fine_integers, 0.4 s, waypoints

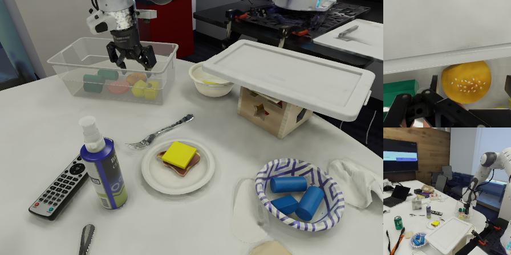R 498 -229 26, -14 -5 -99, -49 87 3, 85. Camera 844 420 405, -51 -57 -65, -74 67 0
49753,-22862,2569,7561,-28948,116,8453

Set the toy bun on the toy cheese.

50187,-23055,1522,7442,-29089,514,8401
